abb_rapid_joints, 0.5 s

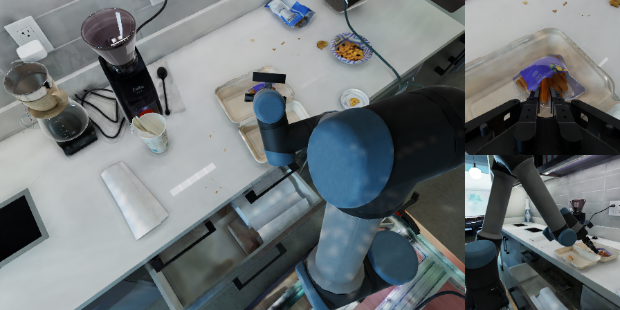R joints -200 -71 130 -188 -106 19, 557 -135 43, 47 -47 -75, -71 -71 0, 13. Camera 159 336 841, 34 -29 -90, -64 -77 0
MoveAbsJ [-200.0,-70.8,129.6,-187.7,-106.3,19.3], vmax, fine, tool0;
g_MoveTo 12.8;

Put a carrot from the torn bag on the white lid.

MoveAbsJ [-200.4,-69.8,129.2,-188.5,-106.1,19.0], vmax, fine, tool0;
